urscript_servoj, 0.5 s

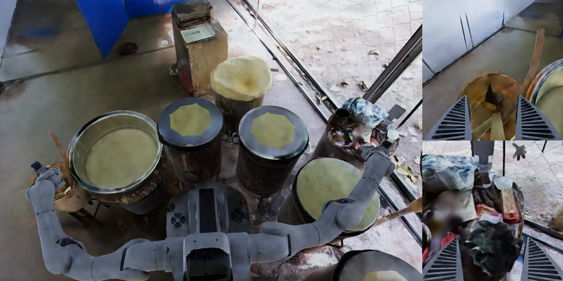R joints -55 -74 3 -46 60 -56 -5, 480 -919 384, 50 -54 -68, -74 -68 0, 115. L joints 95 72 -35 -80 -95 55 47, 471 822 395, 45 58 -67, 75 -66 -7, 89. Camera -132 -21 1504, 56 -2 -83, -6 -100 -2
servoj([-0.9592, -1.2972, 0.0575, -0.8033, 1.0497, -0.9709, -0.0940]) # right
rq_move(10) # right
servoj([1.6562, 1.2525, -0.6028, -1.3911, -1.6658, 0.9660, 0.8217]) # left
rq_move(65) # left

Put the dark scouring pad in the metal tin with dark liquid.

servoj([-0.8507, -1.2857, -0.0350, -0.7404, 0.9730, -0.9553, -0.0292]) # right
rq_move(50) # right
rq_move(63) # left
